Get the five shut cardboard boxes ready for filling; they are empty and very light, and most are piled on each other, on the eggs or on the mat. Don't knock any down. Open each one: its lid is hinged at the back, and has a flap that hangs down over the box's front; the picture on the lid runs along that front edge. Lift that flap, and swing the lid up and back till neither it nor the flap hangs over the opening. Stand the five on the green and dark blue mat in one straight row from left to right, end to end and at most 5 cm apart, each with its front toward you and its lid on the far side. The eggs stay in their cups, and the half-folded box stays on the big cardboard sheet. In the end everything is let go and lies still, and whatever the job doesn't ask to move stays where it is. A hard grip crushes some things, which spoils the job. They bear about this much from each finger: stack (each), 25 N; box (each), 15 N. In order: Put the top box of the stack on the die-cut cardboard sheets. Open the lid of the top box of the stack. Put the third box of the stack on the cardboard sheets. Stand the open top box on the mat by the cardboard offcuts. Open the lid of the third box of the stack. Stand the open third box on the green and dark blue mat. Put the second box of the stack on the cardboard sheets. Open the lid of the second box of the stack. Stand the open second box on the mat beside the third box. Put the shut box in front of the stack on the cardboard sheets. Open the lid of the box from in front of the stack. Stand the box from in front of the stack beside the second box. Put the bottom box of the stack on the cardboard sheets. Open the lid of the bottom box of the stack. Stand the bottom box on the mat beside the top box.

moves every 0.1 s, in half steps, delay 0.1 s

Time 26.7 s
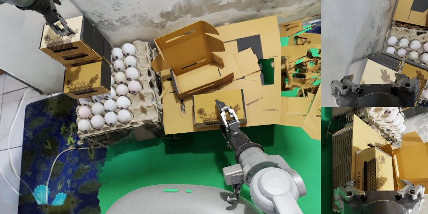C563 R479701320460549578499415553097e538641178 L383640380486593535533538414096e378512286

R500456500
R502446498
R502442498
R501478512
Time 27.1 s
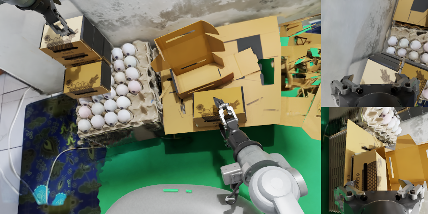C563 R478694319460549577499415553097e539640177 L383640380486593535533538414096e378512286

R502514524
R501498514
R498462502
R499434506
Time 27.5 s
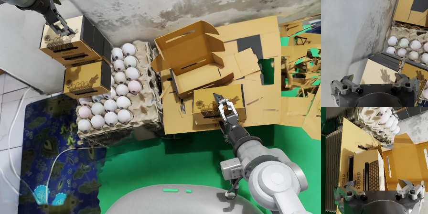C563 R478692322460549577499415553097e540641179 L383640380486593535534538414096e378512286

R501428510
R502472524
R502516536
R500498520
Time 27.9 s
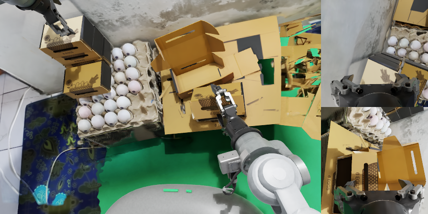C563 R479684325460548578499415552097e541641181 L383640380486593535534538414096e378512286

R498450502
R500414498
R502412498
R500422502498500498500
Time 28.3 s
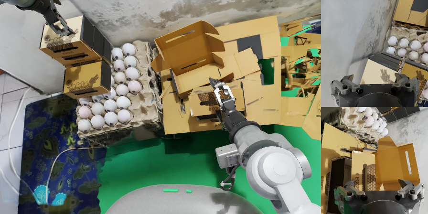C563 R478675326460549577499416554097e542641184 L383640380486593535534538414096e378512286

R501428508492500499500
R502438536488500501500
R500452558484500500500
R501470548490500499500
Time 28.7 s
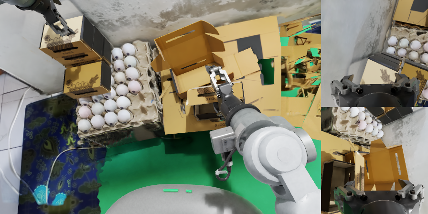C563 R479664329461557572499421561097e543643193 L383640380486593535534538414096e378512286

R495484549488498501500
R496496559478500500500
R499486570480502500500
R494502565478500500500
